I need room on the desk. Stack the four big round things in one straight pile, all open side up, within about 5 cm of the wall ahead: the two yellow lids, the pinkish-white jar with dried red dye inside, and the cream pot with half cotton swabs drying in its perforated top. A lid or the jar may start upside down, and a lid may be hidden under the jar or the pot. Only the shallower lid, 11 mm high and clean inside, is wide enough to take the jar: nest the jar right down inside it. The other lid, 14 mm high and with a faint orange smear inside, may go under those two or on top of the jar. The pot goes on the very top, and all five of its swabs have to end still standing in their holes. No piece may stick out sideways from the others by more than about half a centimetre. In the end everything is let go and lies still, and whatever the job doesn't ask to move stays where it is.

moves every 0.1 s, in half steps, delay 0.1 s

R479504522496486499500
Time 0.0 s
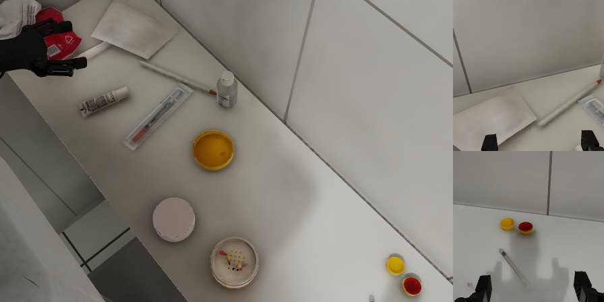C565 R545651243555529579582500443072e443598161 L437650368587526541543500410072e339597279

R460506542490474499500
R440508564486460498500
R427512575483452498500
R429510573482450499500
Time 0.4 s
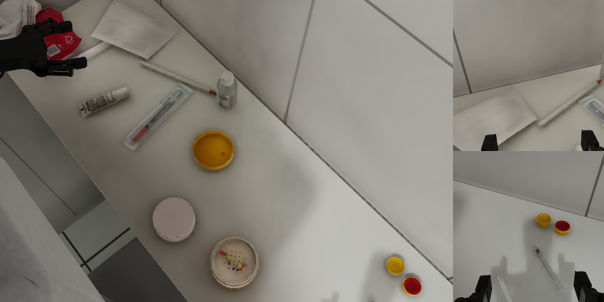C565 R536653252537536586592495462072e449597158 L437650368587526541543500410072e339597279

R434508570483448498500e576512478
R447504557484448496500e590516483
R460502545484450496500
R464504538481448496500
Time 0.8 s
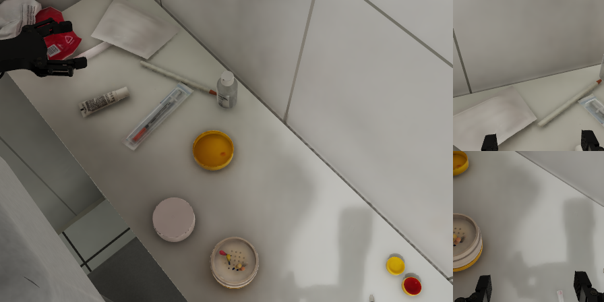C565 R522655266501548588600491504072e469598154 L437650368587526541543500410072e339597279

R467504535481448496500
R470504535481448496500
R470504535481446496500
R470504535483446495500
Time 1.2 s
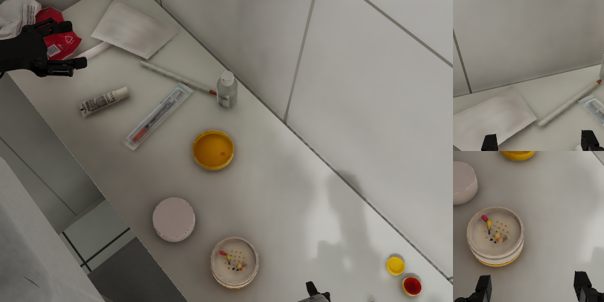C565 R515656272474558577593493537072e492597155 L437650368587526541543500410072e339597279

R473506532481448494500
R475506529481450494500
R481502529484454493500
R485498530490466496500
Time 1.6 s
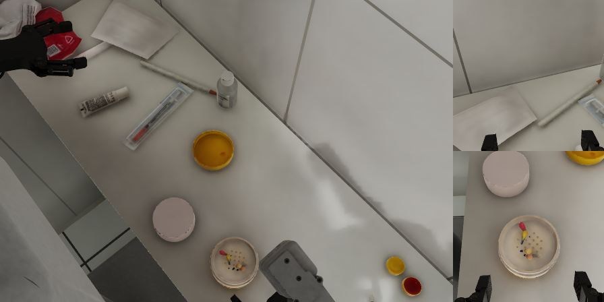C565 R508659276449569551570500571072e519595166 L437650368587526541543500410072e339597279

R491492533497478497500
R501494517499490499500e521510525
R502498507e514492508
R506502500
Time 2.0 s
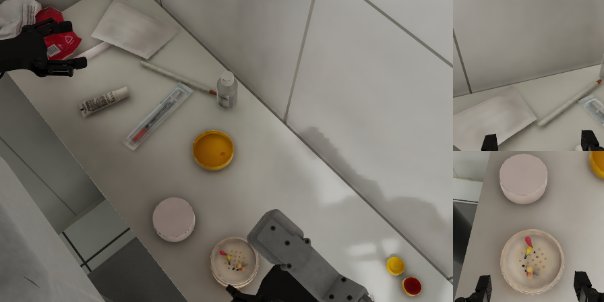C565 R506658280445570544563501578072e524603174 L437650368587526541543500410072e339597279

R501500499
hold
hold
hold
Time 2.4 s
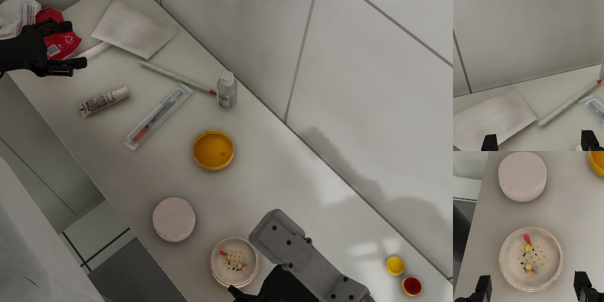C565 R507658280445571544563501578072e524602174 L437650368587526541543500410072e339597279

hold
R493512504
R488522510
R482530513
R482532513e505508510
R481526515e507504510
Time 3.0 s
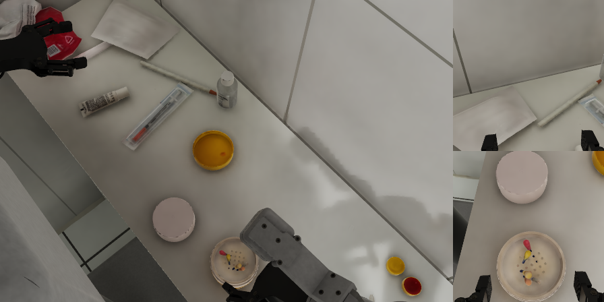C565 R504663283445570545563500578072e524605176 L437650368587526541543500410072e339597279

R482518513
R486510512
R489506509
R493502507
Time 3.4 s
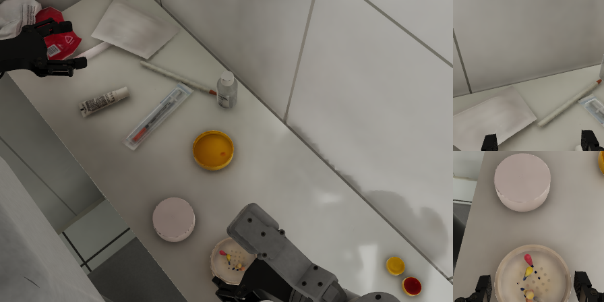C565 R501666285445571544563501578072e524606177 L437650368587526541543500410072e339597279

R496500504
Re510488501
R499502501e510486501
R501502499501500499486
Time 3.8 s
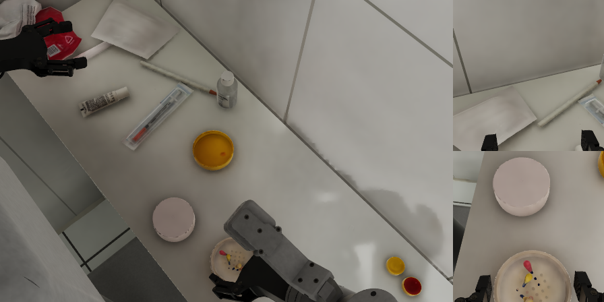C565 R500666285445571544563501578072e525606178 L437650368587526541543500410072e339597279

R500500500500500500486
R499500499500500500491
R499500501500500500492
R499500501500500500492
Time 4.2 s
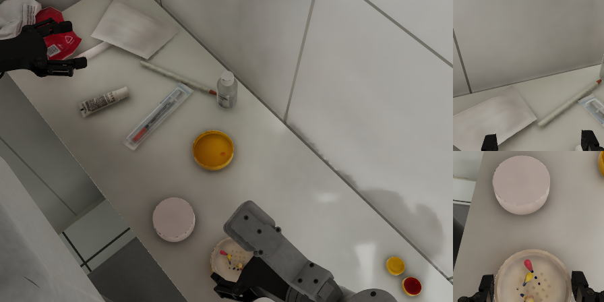C565 R500666286445571545563500578068e526605178 L437650368587526541543500410072e339597279

R500492500
R500484500
R500466500
R501450501
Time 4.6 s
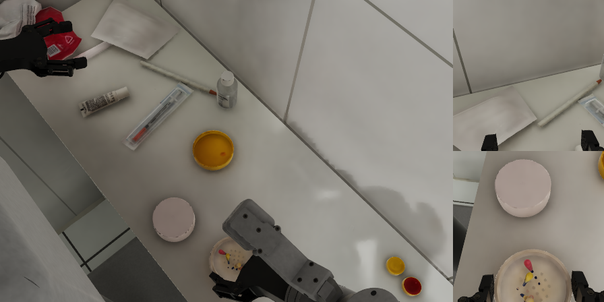C565 R500663285445571544563501578068e526604178 L437650368587526541543500410072e339597279

R504466501
R504488501
hold
hold
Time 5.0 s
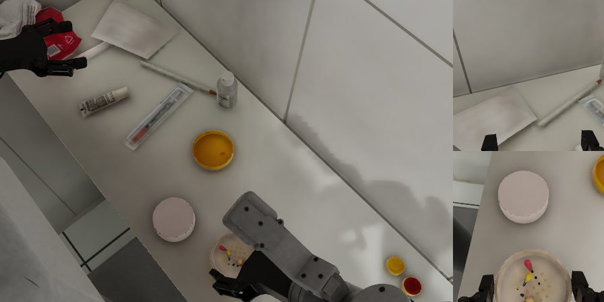C565 R500659285445571544563500578068e527602177 L437650368587526541543500410072e339597279

hold
R520496502500504500490
R543492504500506500490
R568494506500510500490
R580494509501514499490
R584504507501514499490
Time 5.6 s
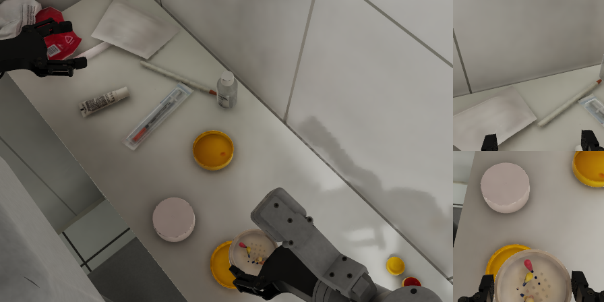C565 R511657287448570548568500573068e528602178 L437650368587526541543500410072e339597279

R582514506500512500490
R575524507500512500490e512500514
R568530509500512500490e512500514
R548526504499508499490
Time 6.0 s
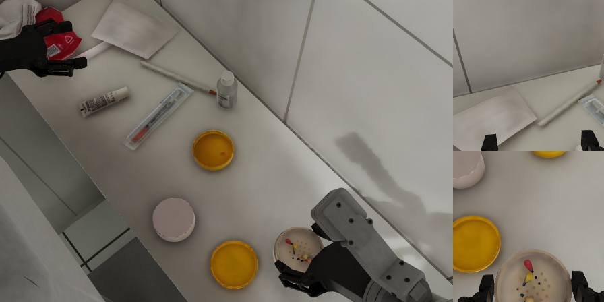C565 R525660288451570552573500568068e529602179 L437650368587526541543500410072e339597279

R533516503500506500490
R510520507
R495530511
R490528510
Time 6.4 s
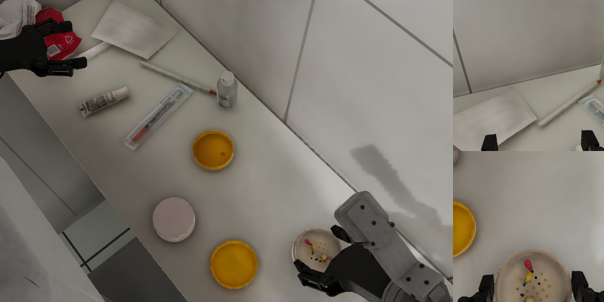C565 R530665289453570554575500566068e530603181 L437650368587526541543500410072e339597279

R494522503e506498505
R499516499e506492503
R501512499
R501506501
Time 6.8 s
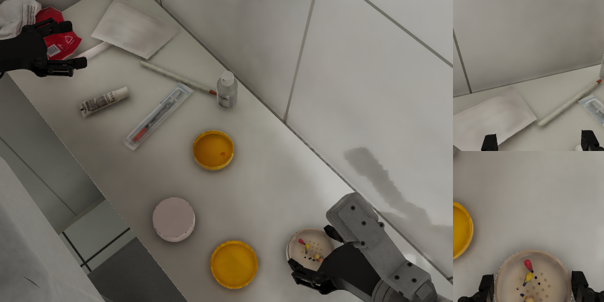C565 R529668290453570553575500566068e530604182 L437650368587526541543500410072e339597279

hold
hold
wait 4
R500500500500500500514
R500500500500500500505
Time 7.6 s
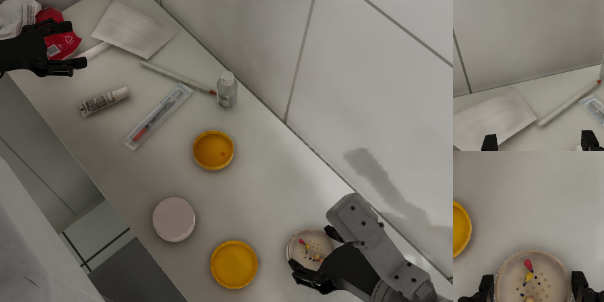C565 R529669290453570553575500566068e530604182 L437650368587526541543500410072e339597279

hold
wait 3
R503494497
R505488494
R512474487
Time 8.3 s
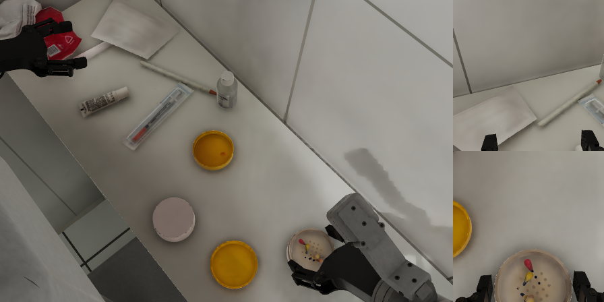C565 R530668289453570553575500566071e530603182 L437650368587526541543500410072e339597279

R515462484
R496460477500494497487
R472462471499486499487
R434472463500476500460
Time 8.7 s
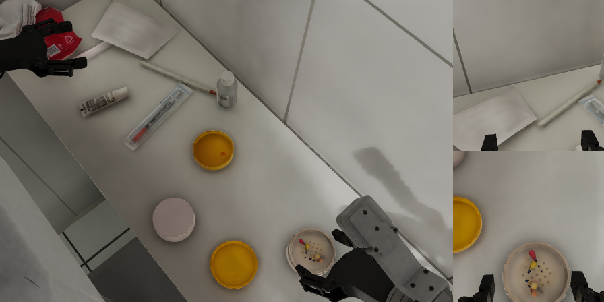C565 R529661285451571551572500569060e531598179 L437650368587526541543500410072e339597279

R408482458500468500460e498464479
R395506454499466501470
R398524457500466500488
R423526469499476501500
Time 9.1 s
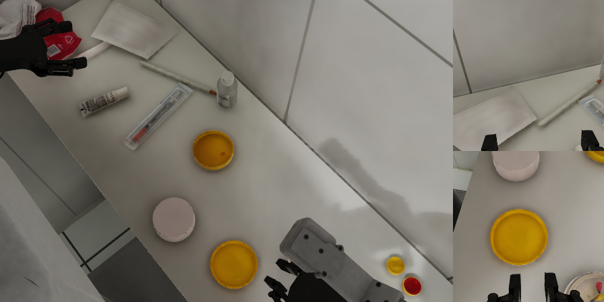C565 R512660278442571541557499582020e530594176 L437650368587526541543500410072e339597279

R448518479499484501500
R474508490500492500500
R487502496
R496502499
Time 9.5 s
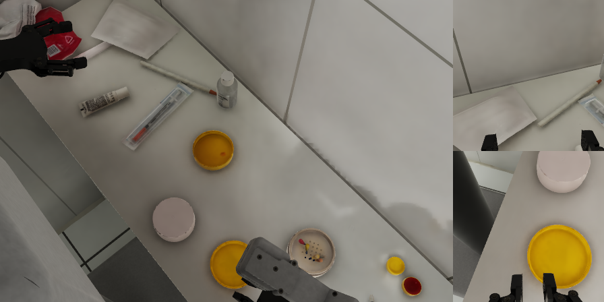C565 R503663274438571535549500587018e530595176 L437650368587526541543500410072e339597279

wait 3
R485512505
R471524511
R465528514
R468528514
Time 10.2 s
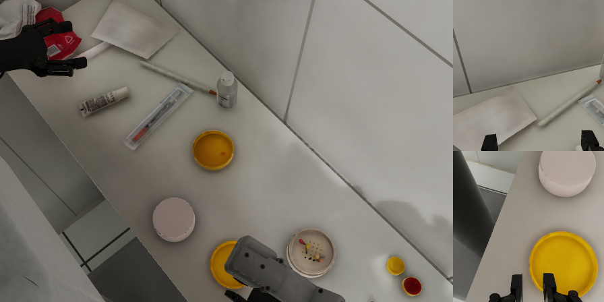C565 R499667276439571534548499587018e529598177 L437650368587526541543500410072e339597279

R476524511
R486522506
R494520503
R497516500
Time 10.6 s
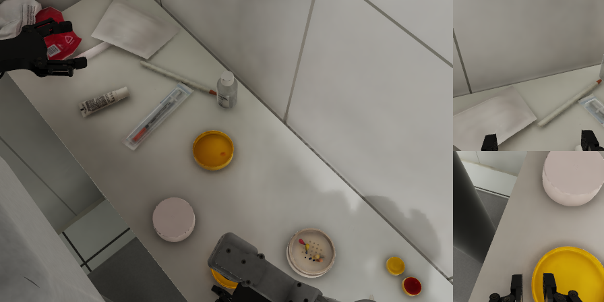C565 R496672278438571534548500588018e529601179 L437650368587526541543500410072e339597279

R500510500
R500506500e507494504
Re509490505
hold
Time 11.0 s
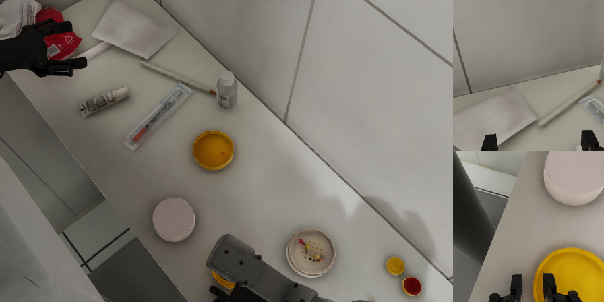C565 R495673277438571534548500588018e529601179 L437650368587526541543500410072e339597279

R503500500500500500482
R503500500500500500482
R501500501500500500491
hold
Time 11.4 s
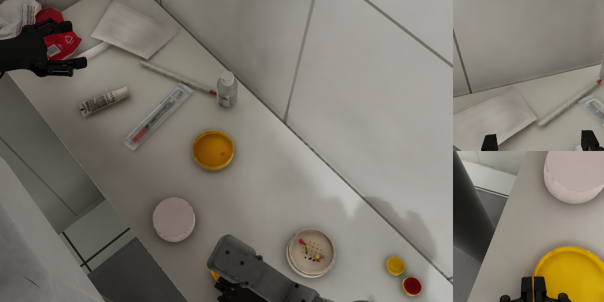C565 R496673277438571534548500588002e530601179 L437650368587526541543500410072e339597279

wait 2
R500492500
R500484500
R501466499
R503452500
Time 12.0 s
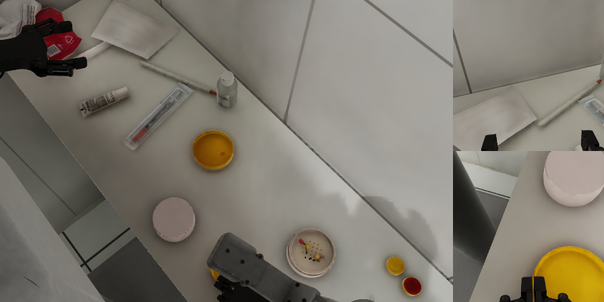C565 R495671277438570534548500588002e530600179 L437650368587526541543500410072e339597279

R501468501
R501490501
hold
hold
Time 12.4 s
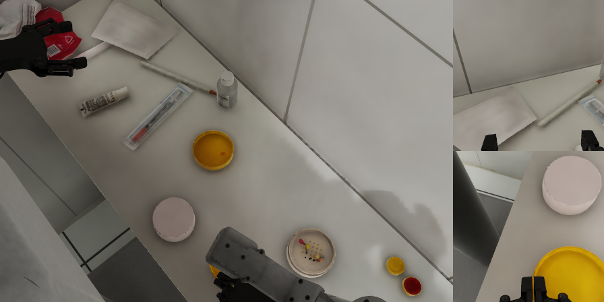C565 R495666277438571534548500588002e531599180 L437650368587526541543500410072e339597279

R518492533500504500498
R535484565500510500498
R553482602501514499498
R562488618501516499498
R563504622503516500498
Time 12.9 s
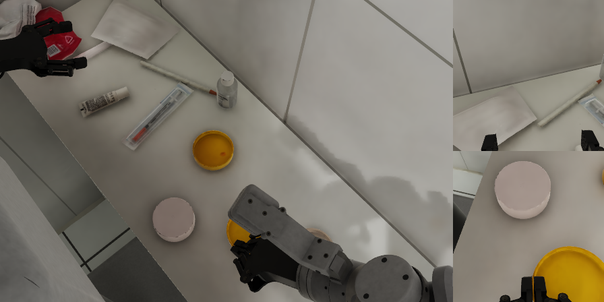C565 R505664295442571539556501583002e533606190 L437650368587526541543500410072e339597279

R559520616503514500498
R544522585500510500498
R529516557500508500498e514502552
R509522531e511494529
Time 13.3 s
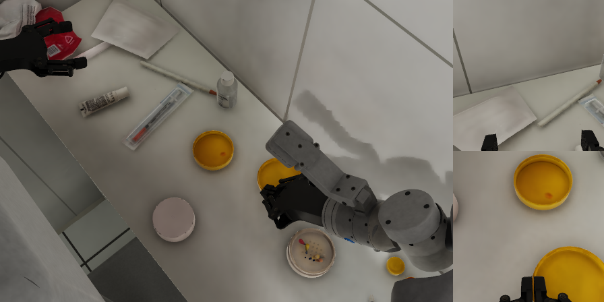C565 R514667313445570545563500578002e535613205 L437650368587526541543500410072e339597279

R496528516
R490526507
R494520503
R497516500
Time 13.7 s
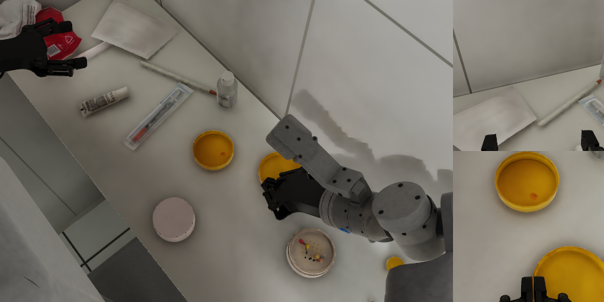C565 R513672315445571545563499578002e536613208 L437650368587526541543500410072e339597279

R497510500
R497506500e507492504
R499504499e507490501
R503502497
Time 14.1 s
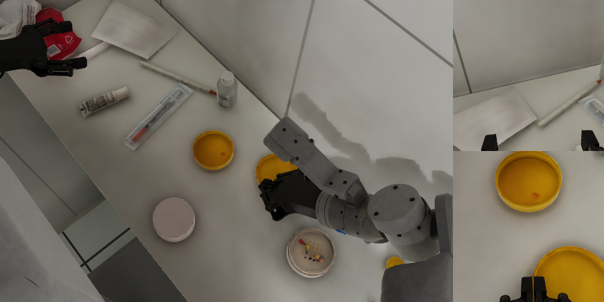C565 R513673315445571545563500578002e536613208 L437650368587526541543500410072e339597279

hold
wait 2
R500500500500500500514
R500500500500500500512
R500500500500500500509
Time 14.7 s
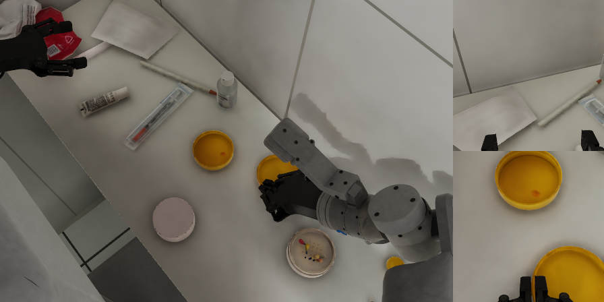C565 R513673315445571545563500578012e536612208 L437650368587526541543500410072e339597279

hold
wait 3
R500494500
R500488500
R500474500
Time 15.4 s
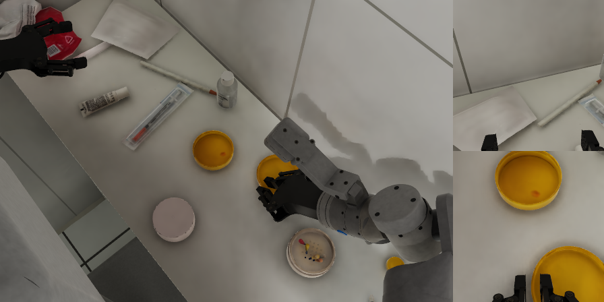C565 R513672315445571545563500578013e536611207 L437650368587526541543500410072e339597279

R501464501
R502464489
R502470474
R473476461500500500520e506474459
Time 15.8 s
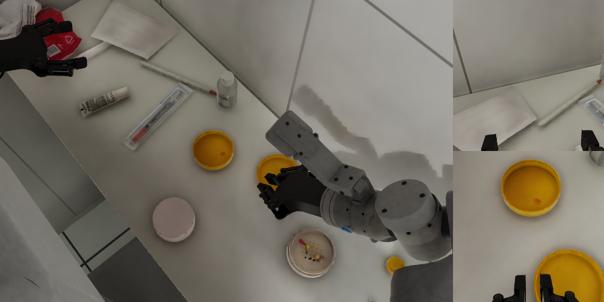C565 R513666314445571545563500578013e537609205 L437650368587526541543500410072e339597279

R443478455499500501520e500476450
R413484449497498500531
R398486451500498500521
R395488454500496500531
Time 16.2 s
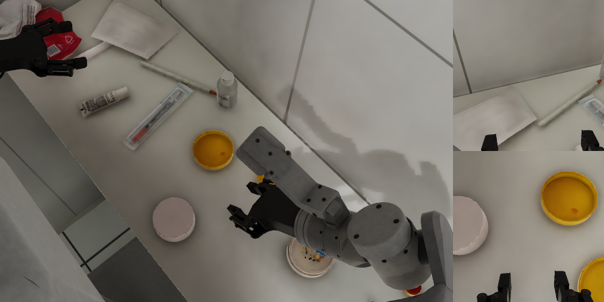C565 R501662305446571545564500577043e537605196 L437650368587526541543500410072e339597279

R402490455499498501521
R428492468499498501515
R451494476499498501505
R478498488e490508490
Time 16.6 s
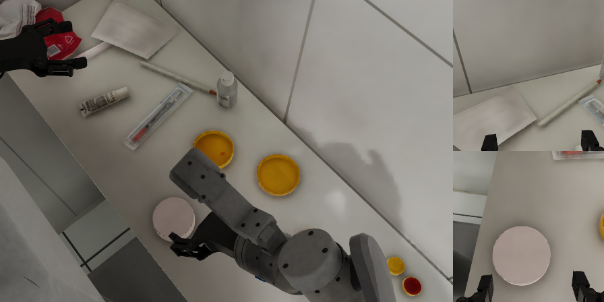C565 R484660298445571544563500578071e534605190 L437650368587526541543500410072e339597279

R491500495e491510495
hold
hold
hold
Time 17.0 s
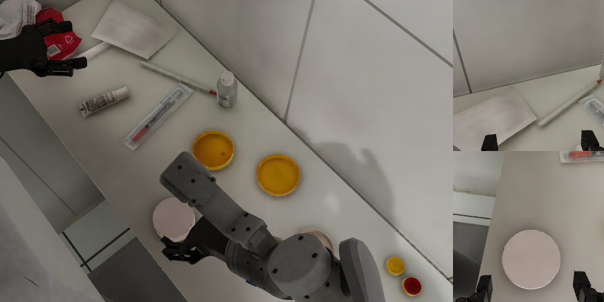C565 R483660297445571544563500578071e533607190 L437650368587526541543500410072e339597279

hold
R493518504
R489534509
R482540510
R481540512
R479530513
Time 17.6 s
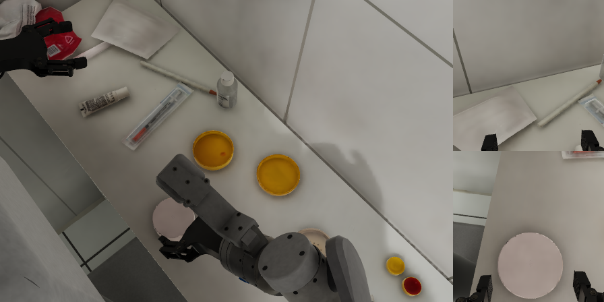C565 R481666299445571544563500578071e532609191 L437650368587526541543500410072e339597279

R479520513
R483512512
R488508507
R493506504
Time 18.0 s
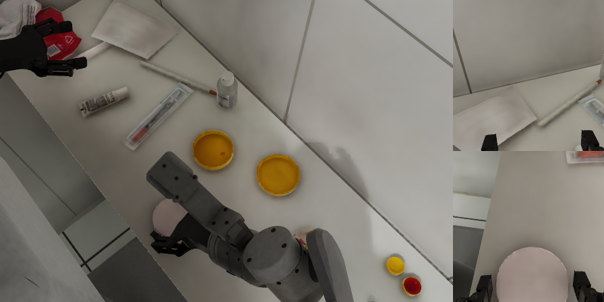C565 R477669302445571544563500578071e531613195 L437650368587526541543500410072e339597279

R496504502
hold
hold
R500502500500500500484
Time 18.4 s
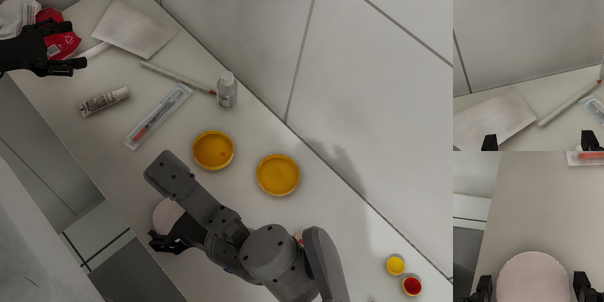C565 R477670302445571544563500578071e531614195 L437650368587526541543500410072e339597279

R500502500500500500484
R500502500500500500490
R500502500500500500493
R500502500500500500493
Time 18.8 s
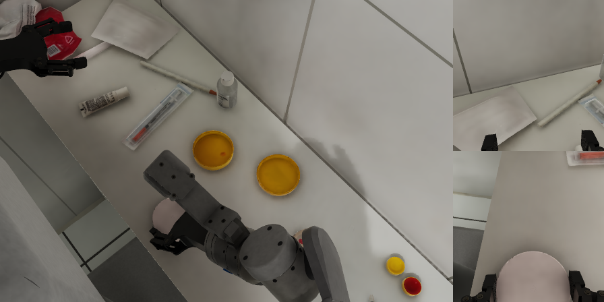C565 R477670302445571544563500578063e531614195 L437650368587526541543500410072e339597279

R501502499500500500493
R501494499
R501484499
R500464500
R500446503
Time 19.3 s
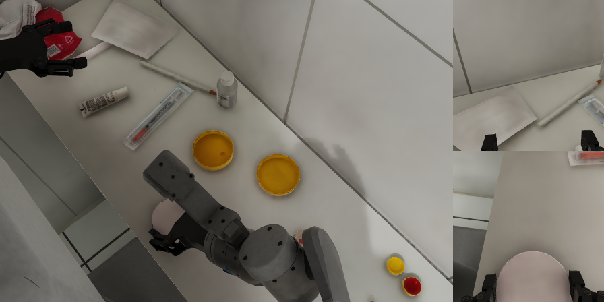C565 R477668302445571544563501578063e531613195 L437650368587526541543500410072e339597279

R502462504
R503484503
R501494501
R501494501
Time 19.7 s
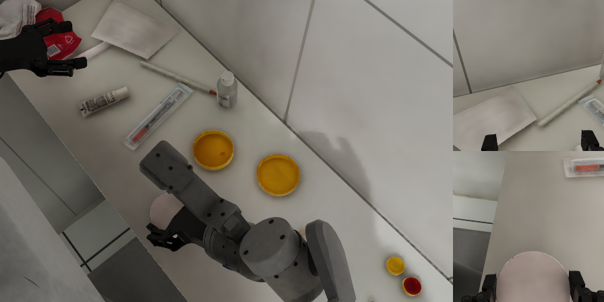C565 R477663302445571544563500578063e532612195 L437650368587526541543500410072e339597279

R500494503
R499494501
R500496500
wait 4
R507466510499504513490
R515434517499508524490
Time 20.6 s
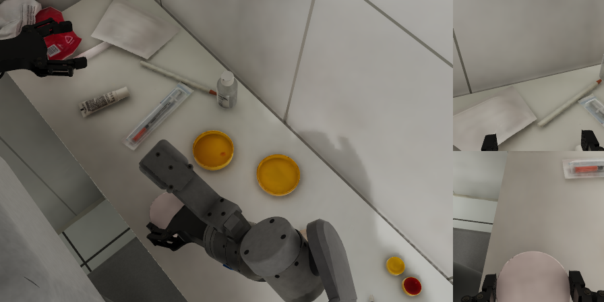C565 R476660302442568544563504578063e532611195 L437650368587526541543500410072e340598279

R532412527500514533504
R533402529497516541500 Le511514486
R536414529497518544490 Le514516483
R531430526499518545490
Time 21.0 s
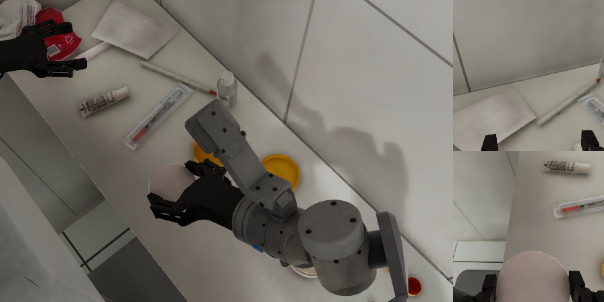C565 R480643307430553549566521572063e532611195 L437650368587526541543500410072e340598278

R525446523497518550504e474530495 L528480482497506486489
R523452522497518552500e470536497 L553462464495512473489
R522454521496520554490 L579444448492518459474
R523454519495520555490 L593432439489520451479e526554502
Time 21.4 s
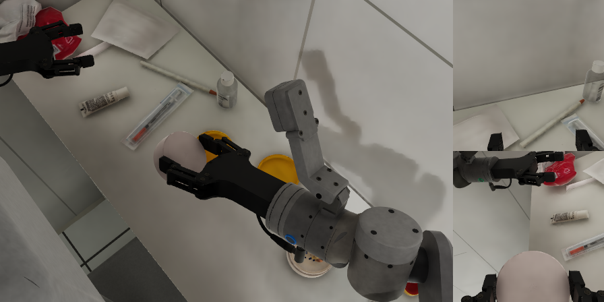C565 R485629311422526557562546563063e528616194 L444645363592515536537492408059e342602278

R523454519496518557504 L597428432488522448469e531562505
R522456521496520557500 L595426433490520447479
R522456521495520555490 L584428422490520447482
R520456519496518557490 L574426413488522448491
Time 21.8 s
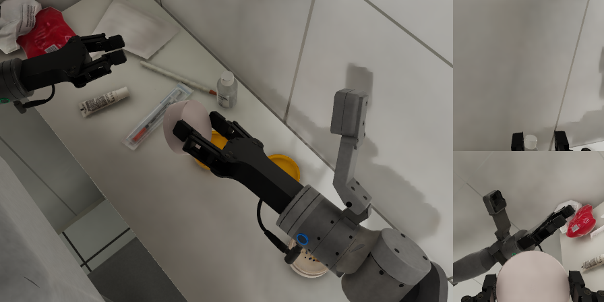C565 R490617316427495568546570555063e521622193 L462630349596482522517475405025e347612279

R520456519498518555504e439544498 L560428400488522448495
R520456519496518554500 L552426395488522445500
R519454518496516551490 L548430397488520448500
R516458515496514548490 L546430401489520451500e543546507
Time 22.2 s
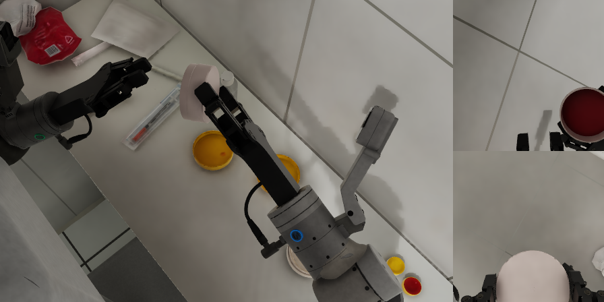C565 R496606321446468578518586548063e510630192 L475614327583446510488465407019e355622278

R510470510498510534504 L534446425492516462500e529538519
R504480507499508521500 L525464444496512475500
R503490503500504511490 L515480473500506489500
L507490490e506508505
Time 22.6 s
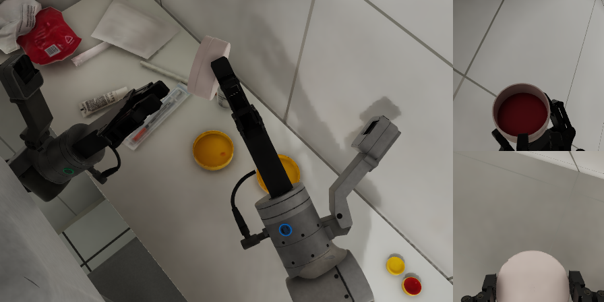C565 R497601322457460581505588546063e504633192 L479607316573432508475464410019e360627279

R500502500500500500504 L503494497
L501494499
R499504501500500500490 L503494500
R500502500 L503494500
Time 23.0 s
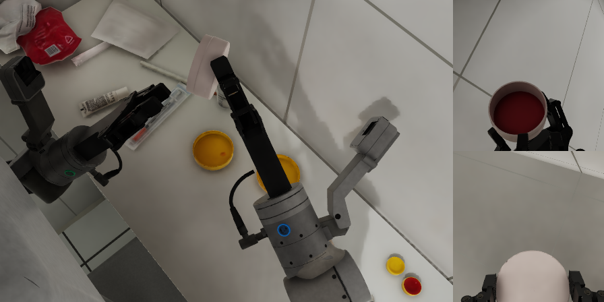C565 R497601322457459581504588547063e503634192 L480606316573432507475464410019e360628280

R500502500499500501504 L501494499
L500496497
R497500500500500500490 L500498497
hold
